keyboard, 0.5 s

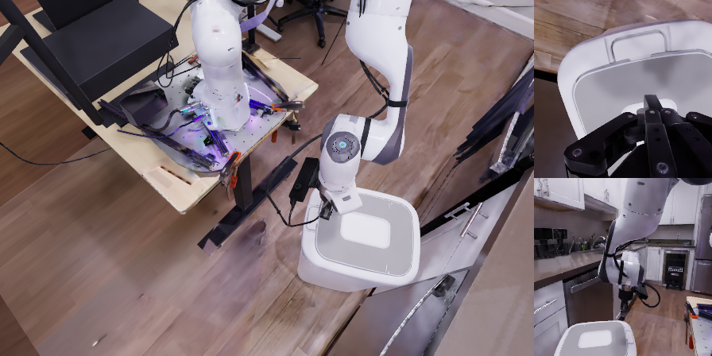R 192 847 317, 10 99 -4, 41 0 91, 0. Camera 626, 0 89 45, 100 0 0

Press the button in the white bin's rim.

> a19 f41 w4
